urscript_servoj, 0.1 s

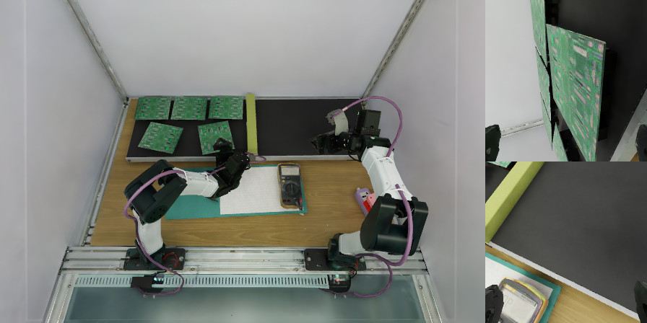R joints -9 81 62 -31 -31 -21, 380 -274 198, 62 43 -66, 46 -88 -14, 89. L joints -47 107 50 21 -55 61, 385 88 102, 91 21 -34, -34 -5 -94, 89. Camera -164 7 950, 51 0 -86, 0 -100 0
servoj([-0.1530, 1.4170, 1.0903, -0.5438, -0.5447, -0.3677]) # right
rq_move(0) # right
servoj([-0.8273, 1.8719, 0.8776, 0.3606, -0.9656, 1.0579]) # left
rq_move(0) # left

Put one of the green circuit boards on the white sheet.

servoj([-0.8014, 1.8851, 0.8982, 0.3912, -0.9347, 1.0830]) # left
